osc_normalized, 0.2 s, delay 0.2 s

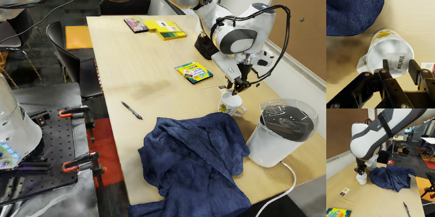R 791 3 145, 17 4 -98, 0 100 4, 35. Camera 222 -447 653, 34 60 -72, 92 -37 13

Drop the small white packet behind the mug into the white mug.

[-0.001, 0.000, -0.002, 0.000, 0.000, 0.000, 0.44]
